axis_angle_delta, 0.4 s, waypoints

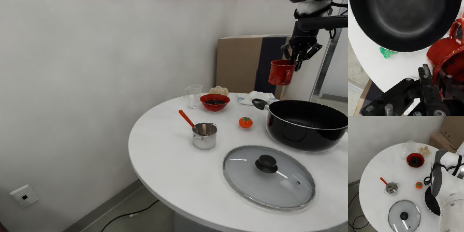R 596 -289 248, 4 -3 -100, 58 81 0, 8. Camera 161 398 412, 83 -32 -46, -39 -92 -6

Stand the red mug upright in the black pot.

position: -9.1 2.4 -14.0; rotation: 0.44 0.88 0.17 3.1; gripper: 0.0
